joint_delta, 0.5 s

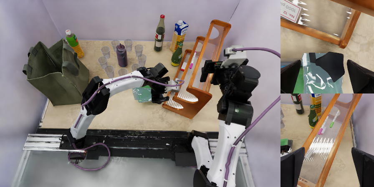R joints -15 43 68 -38 -13 -8, 254 -336 369, 97 -3 -24, 0 -100 9, 90. L joints -54 128 107 -41 21 35, 273 -143 71, -4 -57 -82, -100 8 0, 90. Camera -144 -34 890, 46 1 -89, 2 -100 0

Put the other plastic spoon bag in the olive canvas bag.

L500499505494500500482
